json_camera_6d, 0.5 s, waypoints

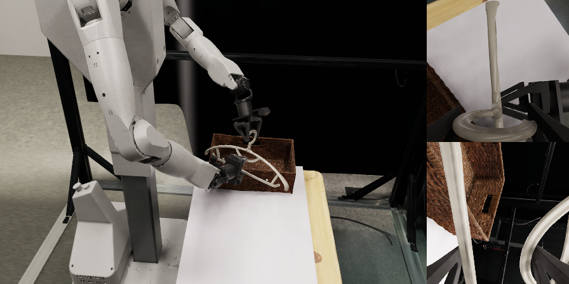R 122 96 1766, 62 -20 76, 17 -91 -38, 66. L 152 -16 1728, 22 97 -2, -66 13 -74, 63. Base. Camera 1277, 0 -83 -56
{"right": {"position": [0.122, 0.096, 1.766], "rotation": [-0.765, -0.366, 0.529, 0.173, -0.909, -0.379], "gripper": 0.066}, "left": {"position": [0.152, -0.016, 1.728], "rotation": [0.717, -0.180, -0.674, -0.661, 0.131, -0.739], "gripper": 0.063}, "base": [0.000, 0.000, 0.000]}

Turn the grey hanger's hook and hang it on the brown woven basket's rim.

{"right": {"position": [0.123, 0.096, 1.765], "rotation": [-0.765, -0.366, 0.529, 0.173, -0.909, -0.379], "gripper": 0.059}, "left": {"position": [0.150, -0.014, 1.727], "rotation": [0.748, -0.186, -0.637, -0.618, 0.153, -0.771], "gripper": 0.056}, "base": [0.000, 0.000, 0.000]}
